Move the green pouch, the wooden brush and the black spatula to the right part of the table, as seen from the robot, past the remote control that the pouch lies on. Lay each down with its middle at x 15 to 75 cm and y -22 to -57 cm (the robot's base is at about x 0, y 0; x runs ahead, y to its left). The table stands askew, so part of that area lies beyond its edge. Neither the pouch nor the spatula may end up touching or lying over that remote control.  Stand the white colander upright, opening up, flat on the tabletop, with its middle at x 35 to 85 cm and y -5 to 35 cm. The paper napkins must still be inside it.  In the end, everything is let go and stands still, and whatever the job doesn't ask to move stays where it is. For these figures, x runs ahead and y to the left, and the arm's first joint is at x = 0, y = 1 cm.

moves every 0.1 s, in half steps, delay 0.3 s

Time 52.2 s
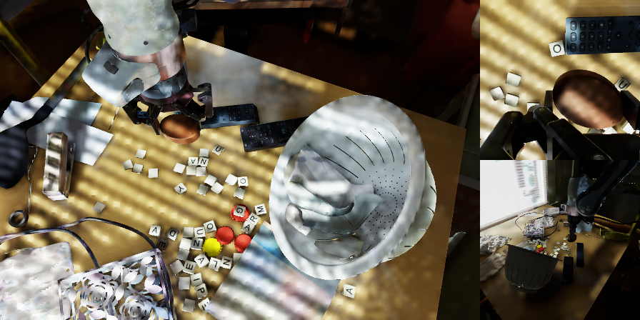C563 R472621327500600500599500510070e490480414

R497504495
R497504495
R499504496
R500504494
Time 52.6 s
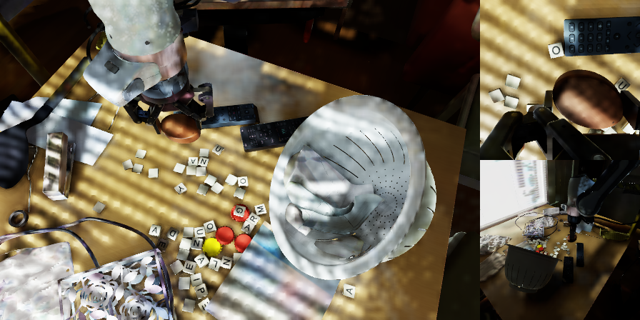C563 R472622327500600500600500509070e490480414

R500504494
R476504483500482500490
R454504472500462500490
R426504459500440500490
R407506453501426498490
R403508448501418496490
R401508445501414496490
R406508442501412496490
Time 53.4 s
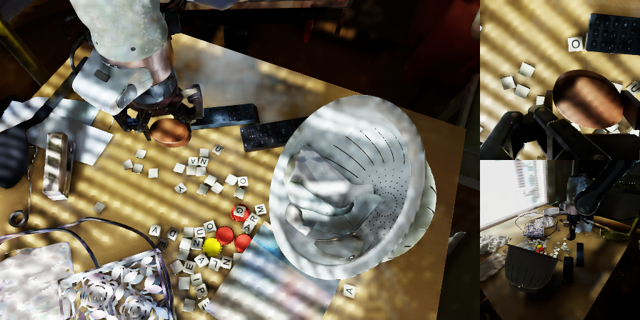C563 R466622324498600500597502526070e487481412

R409508441501410496490
R402508435501418496490
R395508431501426496490
R410534437502448494490
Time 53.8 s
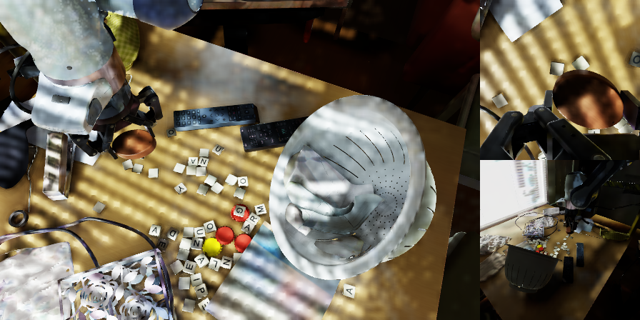C563 R450622318498600500578502562070e479486408

R428558445500468494490
R459570460500482494490
R485570471499488496490
R500556477499492496490
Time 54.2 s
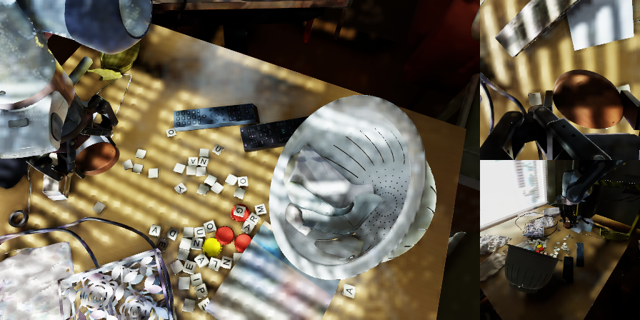C563 R435624312498600500555501584070e472494404

R504540478497492497490
R502526478495494496490
R499518481495494496490
R499510483495494496490
